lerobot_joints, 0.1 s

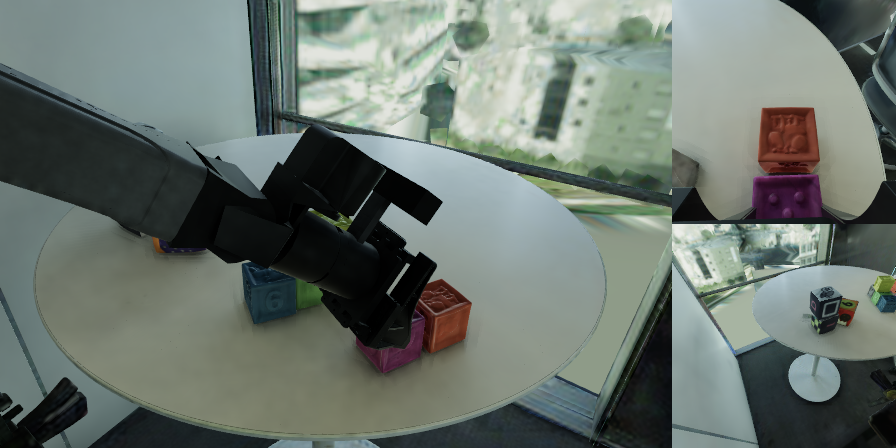R joints -27 121 86 -4 0 -1, 492 -254 37, 70 -35 -62, -44 -90 1, 45. Camera 149 -409 374, 73 48 -49, 56 -83 2
{"j1.pos": -27.3, "j2.pos": 120.6, "j3.pos": 86.0, "j4.pos": -3.9, "j5.pos": -0.4, "j6.pos": -1.0, "grip.pos": 61}

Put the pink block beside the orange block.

{"j1.pos": -27.7, "j2.pos": 121.0, "j3.pos": 86.2, "j4.pos": -2.3, "j5.pos": -0.3, "j6.pos": -0.2, "grip.pos": 45}
